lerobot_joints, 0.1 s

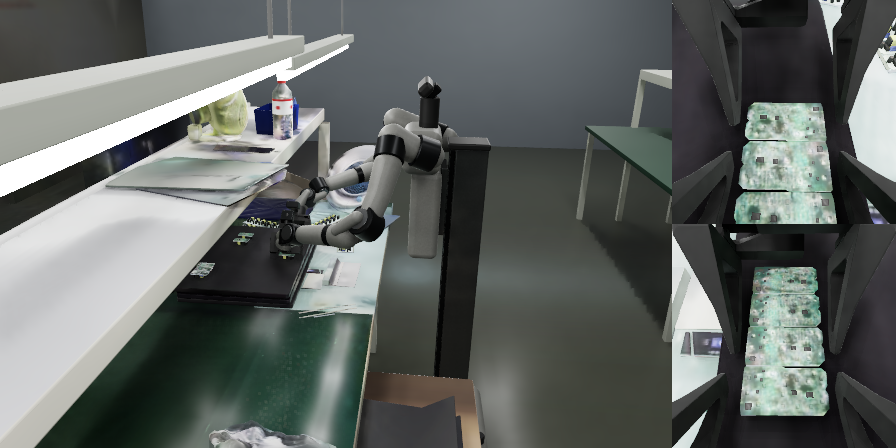R joints -15 46 -33 -103 11 7 -60, 432 -57 84, -1 81 -59, 100 0 -1, 67. L joints -20 38 -42 -96 12 5 -53, 433 -16 76, -1 -85 -53, -100 1 1, 67. Camera 30 1851 855, 12 -93 -34, -99 -13 0
{"right_j1.pos": -15.4, "right_j2.pos": 45.9, "right_j3.pos": -32.6, "right_j4.pos": -103.1, "right_j5.pos": 10.7, "right_j6.pos": 7.0, "right_j7.pos": -60.4, "right_grip.pos": 75, "left_j1.pos": -20.0, "left_j2.pos": 37.8, "left_j3.pos": -41.8, "left_j4.pos": -96.0, "left_j5.pos": 12.0, "left_j6.pos": 5.4, "left_j7.pos": -53.1, "left_grip.pos": 74}

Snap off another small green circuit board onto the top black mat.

{"right_j1.pos": -14.9, "right_j2.pos": 46.5, "right_j3.pos": -32.8, "right_j4.pos": -103.8, "right_j5.pos": 10.1, "right_j6.pos": 6.6, "right_j7.pos": -59.2, "right_grip.pos": 76, "left_j1.pos": -20.0, "left_j2.pos": 37.8, "left_j3.pos": -41.8, "left_j4.pos": -96.0, "left_j5.pos": 12.0, "left_j6.pos": 5.4, "left_j7.pos": -53.1, "left_grip.pos": 75}
